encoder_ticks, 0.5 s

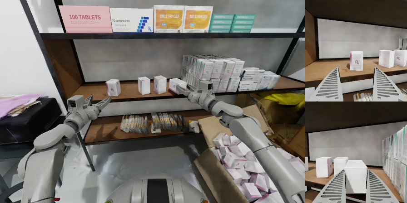R joints -60 -30 -6 -105 33 -19 10, 597 -173 86, 91 40 2, 40 -91 -1, 61. L joints 80 0 -20 -129 -5 30 -24, 490 309 63, 99 -12 -1, -12 -99 2, 99. Base. Camera -124 25 387, 87 -1 -49, -1 -100 0
1368,1707,1978,859,2427,1836,2166,61,2961,2051,1820,577,1988,2394,1775,99,0,0,2048

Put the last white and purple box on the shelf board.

1534,1768,1904,1154,2374,1965,2245,58,2961,2051,1820,577,1988,2394,1775,101,0,0,2048
